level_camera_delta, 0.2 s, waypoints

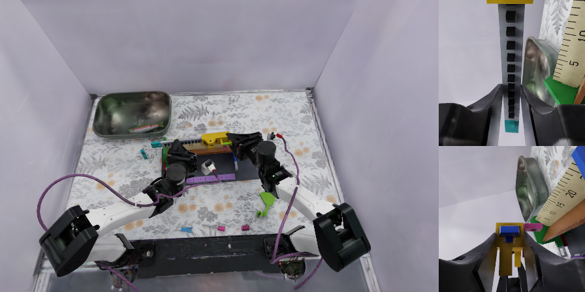R 48 759 451, -46 25 85, 4 97 -26, 33. L -144 761 421, 16 18 97, 4 98 -19, 22. Camera 966, 1 88 48, 100 -1 0

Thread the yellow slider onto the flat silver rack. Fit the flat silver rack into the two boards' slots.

R493504509498506499467 L500503505500493502478
